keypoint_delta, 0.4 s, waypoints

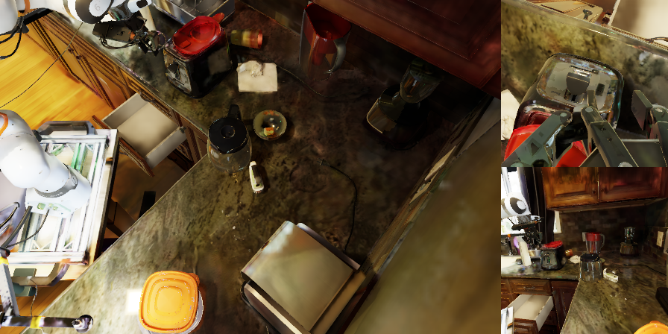R -338 854 865, 19 98 3, -90 16 41, 40. Camera 1446, 0 90 45, 100 0 0

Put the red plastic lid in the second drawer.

R622472545461513486476494526
